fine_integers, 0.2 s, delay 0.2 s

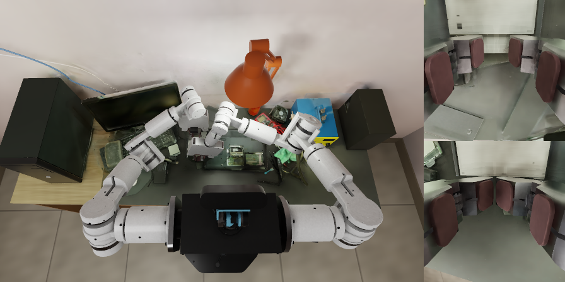R 374 149 30, 1 29 -96, -7 -95 -29, 15. L 510 141 38, -4 -3 -100, 6 100 -4, 42. Camera -47 45 1338, 38 1 -93, -1 -100 -1
37378,14874,3046,-28466,1041,-56,1497,51040,14075,3765,-984,-31024,530,4202

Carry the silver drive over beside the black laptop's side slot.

37451,13447,3070,-29092,874,-102,1461,50905,12560,3786,-1011,-30973,453,4160
